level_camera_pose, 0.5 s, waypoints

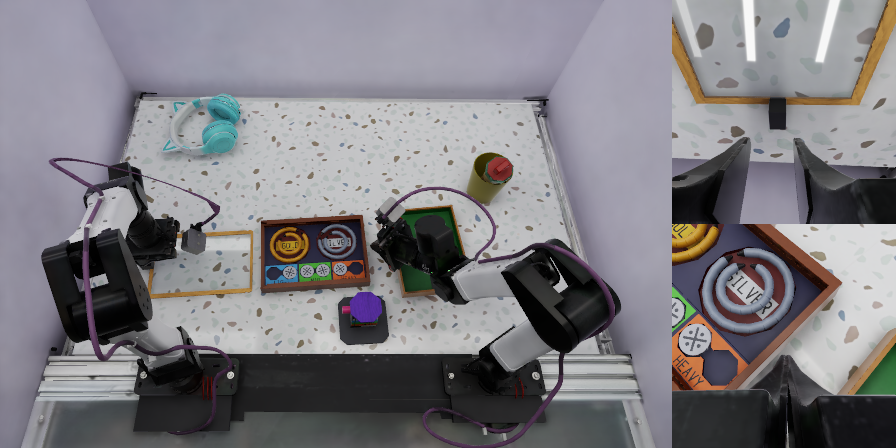R 99 922 450, -68 45 58, 65 1 76, 0. L -400 908 417, 0 100 3, 6 3 -100, 33. Camera 964, 1 88 48, 100 -1 0
R525731363432545558565501576000 L400727354500600503506503400033

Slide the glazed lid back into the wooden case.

L399730353500600499506499400036
